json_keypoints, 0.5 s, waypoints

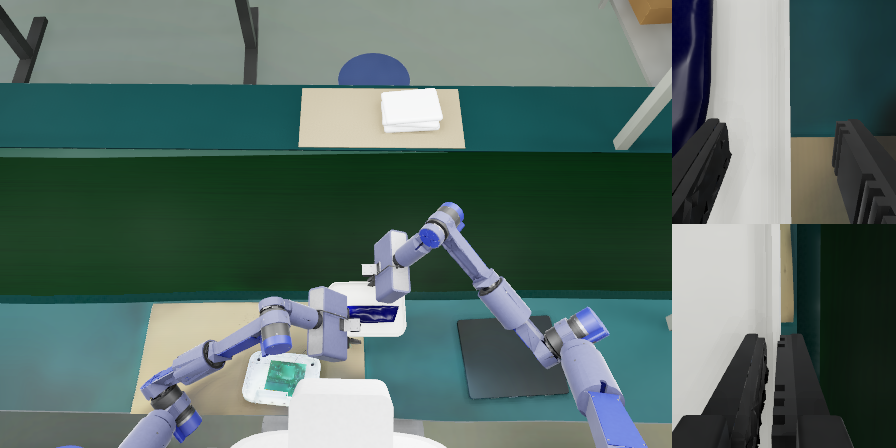R 485 -71 191, 0 38 -93, 100 1 0, 3. L 351 -29 201, 4 -60 -80, -100 -1 -4, 33. Camera 44 -2 1351, 46 2 -89, 2 -100 -1
{"right": {"points": [485.0, -116.1, 302.6, 472.9, -71.0, 191.4, 496.3, -70.9, 191.4]}, "left": {"points": [346.7, 42.3, 297.3, 324.5, -29.4, 200.0, 377.7, -29.0, 202.0]}}

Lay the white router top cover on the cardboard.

{"right": {"points": [484.2, -114.1, 304.2, 473.4, -69.7, 192.8, 493.4, -69.6, 192.7]}, "left": {"points": [345.8, 33.2, 285.8, 325.2, -38.6, 188.5, 375.4, -38.1, 190.5]}}
